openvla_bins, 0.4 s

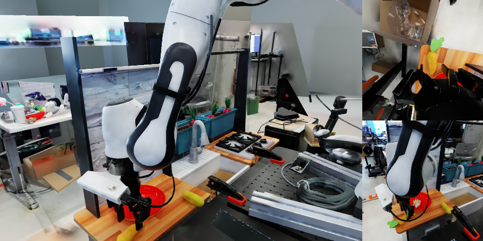R -141 282 657, 1 95 30, -86 -14 49, 62. Camera 635, 0 -95 -30

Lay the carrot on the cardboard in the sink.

120 155 134 128 122 126 182
